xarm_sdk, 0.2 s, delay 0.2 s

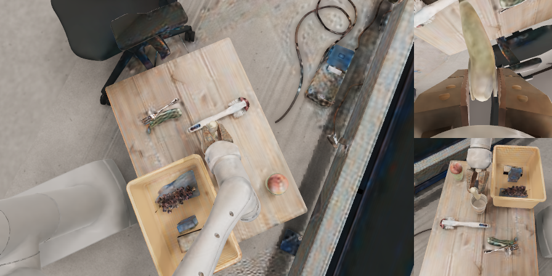R 617 25 257, 10 76 -64, -92 31 22, 33. Camera 543 -81 1085, 6 10 -99, 91 -42 1
arm.set_servo_cartesian([617.2, 25.4, 257.4, 161.1, 47.4, -122.7])
arm.set_gripper_position(212)

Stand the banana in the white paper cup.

arm.set_servo_cartesian([616.9, -8.4, 234.6, 150.4, 52.5, -133.2])
arm.set_gripper_position(0)
